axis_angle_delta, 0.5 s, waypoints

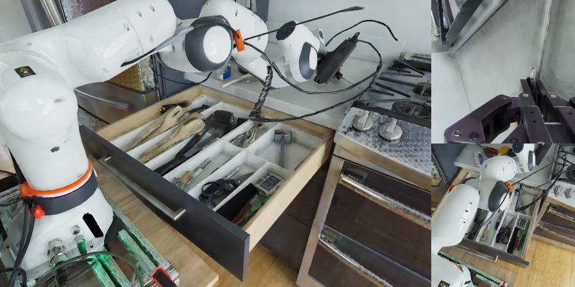R 957 -121 26, 79 -24 -57, -52 25 -82, 11. Camera -63 -514 412, 56 59 -57, 72 -70 -2

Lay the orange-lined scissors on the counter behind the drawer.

position: 0.1 0.2 0.2; rotation: -0.10 0.41 0.91 0.4; gripper: 0.0
